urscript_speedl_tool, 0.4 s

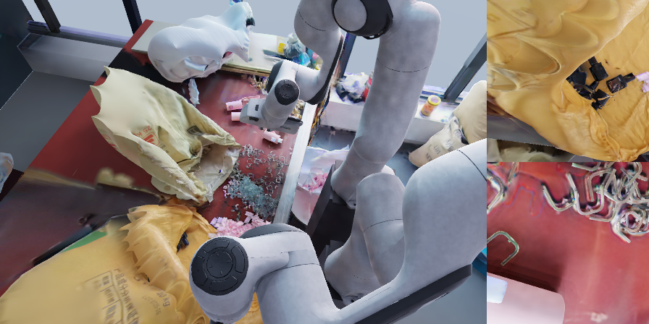R 79 937 752, -14 94 31, -97 -19 14, 16. L -27 690 118, 0 100 1, 19 -1 98, 78. Camera 1002, 0 84 54, 100 0 0

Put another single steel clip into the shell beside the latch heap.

speedl(in_tool([-0.074, 0.009, -0.001, 0.13, 0.07, 0.70]), a=5) # right
rq_move(216) # right
speedl(in_tool([0.000, 0.000, 0.000, 0.00, 0.00, 0.00]), a=5) # left
rq_move(0) # left
